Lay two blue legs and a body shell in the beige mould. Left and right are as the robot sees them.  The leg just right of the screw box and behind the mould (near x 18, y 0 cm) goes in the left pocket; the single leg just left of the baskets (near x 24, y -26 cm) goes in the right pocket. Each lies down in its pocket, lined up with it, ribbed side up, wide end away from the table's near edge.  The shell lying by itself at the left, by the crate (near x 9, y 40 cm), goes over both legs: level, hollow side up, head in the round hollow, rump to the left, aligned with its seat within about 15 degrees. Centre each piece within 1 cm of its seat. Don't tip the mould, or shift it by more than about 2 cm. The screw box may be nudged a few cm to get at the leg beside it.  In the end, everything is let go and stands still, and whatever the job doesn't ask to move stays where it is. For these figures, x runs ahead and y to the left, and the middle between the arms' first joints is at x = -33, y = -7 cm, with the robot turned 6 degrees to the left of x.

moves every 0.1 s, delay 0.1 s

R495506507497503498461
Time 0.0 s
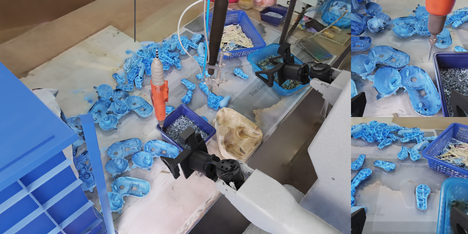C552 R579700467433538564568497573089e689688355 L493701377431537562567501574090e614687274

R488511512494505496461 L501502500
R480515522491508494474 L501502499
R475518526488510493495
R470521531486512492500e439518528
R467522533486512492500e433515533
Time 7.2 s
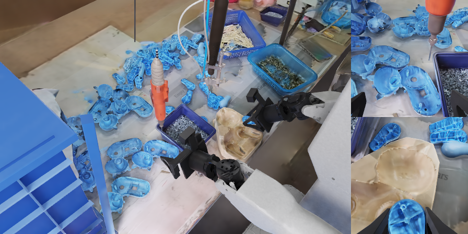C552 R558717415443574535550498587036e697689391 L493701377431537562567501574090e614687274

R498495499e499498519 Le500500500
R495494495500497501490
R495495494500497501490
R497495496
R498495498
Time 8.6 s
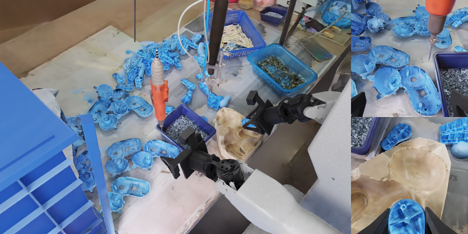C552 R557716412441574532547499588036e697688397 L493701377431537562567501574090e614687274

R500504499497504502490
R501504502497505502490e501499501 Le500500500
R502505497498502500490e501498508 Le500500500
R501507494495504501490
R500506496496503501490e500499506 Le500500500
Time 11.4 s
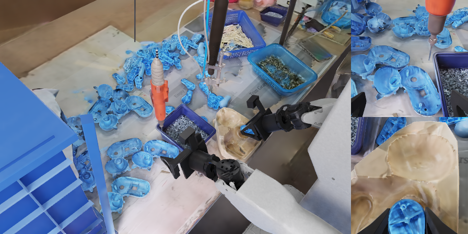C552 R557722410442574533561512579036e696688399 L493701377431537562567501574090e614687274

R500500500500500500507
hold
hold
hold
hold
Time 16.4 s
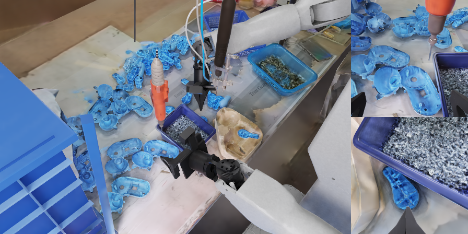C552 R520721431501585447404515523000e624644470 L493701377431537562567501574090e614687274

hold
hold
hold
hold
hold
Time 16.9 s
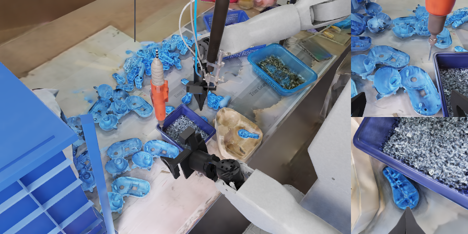C552 R520721431501585447404515523000e624645470 L493701377431537562567501574090e614687274

hold
hold
R500506495497493503500
R501512490495485505500
R503518485495485505500
R503518479495487504500
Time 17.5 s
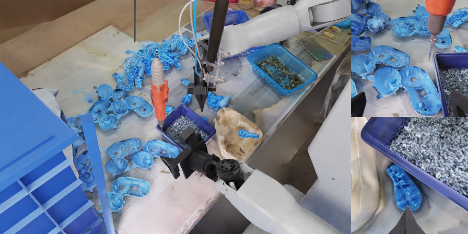C552 R522724430504583444401511509000e623646469 L493701377431537562567501574090e614687274

R501516484496493502500
R499515491
R498512498
R498509499
R498506502
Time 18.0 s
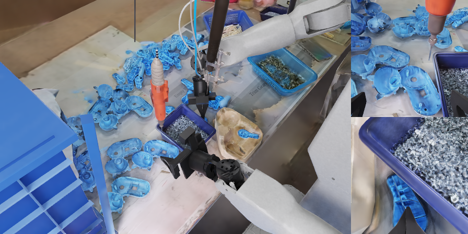C552 R522730426507580441400509501000e620649466 L493701377431537562567501574090e614687274

R497506506e499506495
R495506513e498505495
R497508518
R496506521
R495505524
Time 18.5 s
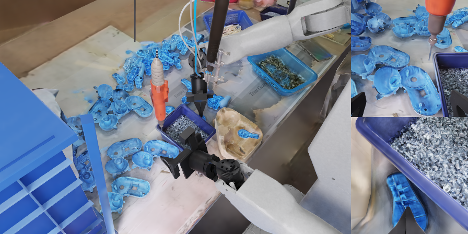C552 R520729429508579439400509499000e619650464 L493701377431537562567501574090e614687274

R496505523503501500500
R498506519503501500500
R499500511
R500494506
R501493504507500501540
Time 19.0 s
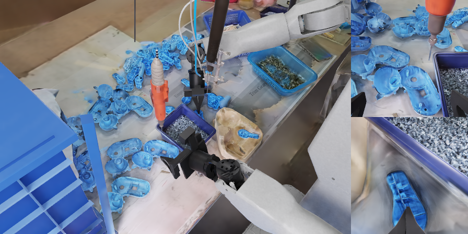C552 R519729435507580440400508500000e618649465 L493701377431537562567501574090e614687274

R501493504512500504540
R501496502517500507540
R500498499519500509526
R501500499520499509513
R502501498519499508505e513502504
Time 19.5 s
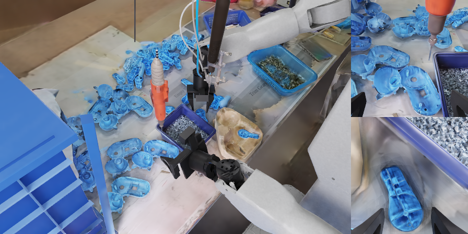C552 R520730436499593464400500502051e623646469 L493701377431537562567501574090e614687274

R500499498511499505500e509505500
R500499496
R500499497
hold
hold
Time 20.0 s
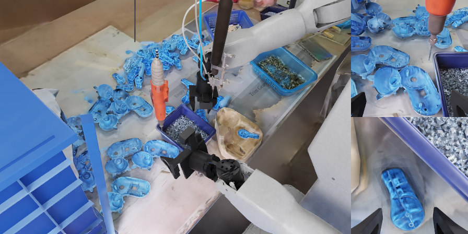C552 R521729436494597477400494500053e625646470 L493701377431537562567501574090e614687274

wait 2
R499500500499501496500
R500500502499501493500
R499504503500500495500
R495505498
R498507497
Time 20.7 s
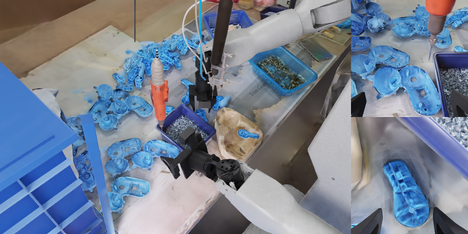C552 R521731438500597476400500502053e624646469 L493701377431537562567501574090e614687274

R499505498e500509494
R499504499e501509494
R501508496
R500506497
R499505498
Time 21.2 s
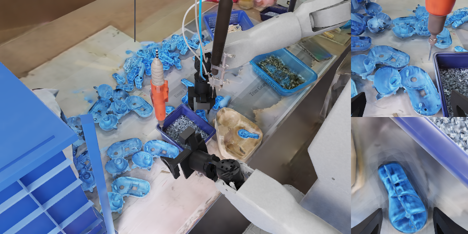C552 R521733437499597476400500502053e623648468 L493701377431537562567501574090e614687274

R499504498501500499474
R500504498501500499474
R499504498500499500485
R498503498500499501492
R498503498500500501492
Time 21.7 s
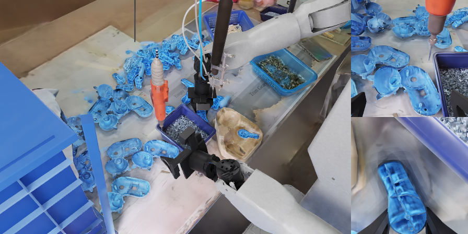C552 R521733437501597476400502501036e623649467 L493701377431537562567501574090e614687274

R498503498501500501492
R498503498
R497503498
R498503498
R498503498
R495499504499500503490
R493495509497500505490
R492493523495500508490
R496491535493501508490
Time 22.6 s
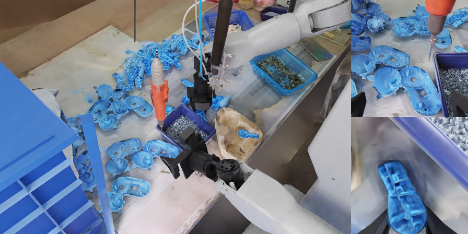C552 R518732438495596472400495499036e626648469 L493701377431537562567501574090e614687274

R509487547493502507490
R519484548494502506490
R538477530499501500490
R551470512504500495490
R553467484506496495490
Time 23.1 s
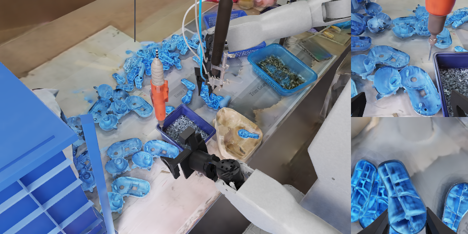C552 R531724455490594467400490503036e639644474 L493701377431537562567501574090e614687274

R549471473506495497490e540491510
R545481456505492497490e532500503
R545493445504491497490
R536498436505489497490
R526498431505489498490
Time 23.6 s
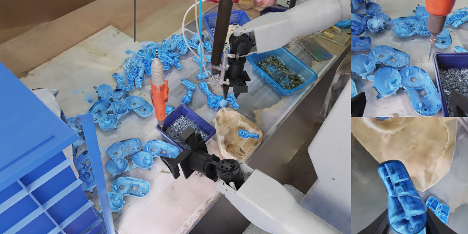C552 R551716434498597477401495489036e650642477 L493701377431537562567501574090e614687274

R504497430504489499490
R489499427504489499490
R482500431503490499490e452526477
R483500437503491499490e454525474
R490507455501494499490
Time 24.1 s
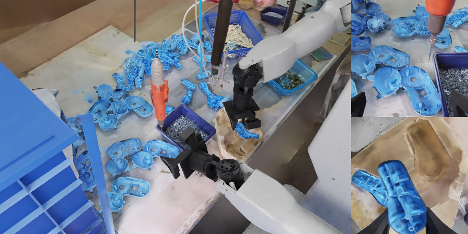C552 R549716405503599484403499475036e640649472 L493701377431537562567501574090e614687274

R494512474501496500490
R498510492
R500505500
hold
hold
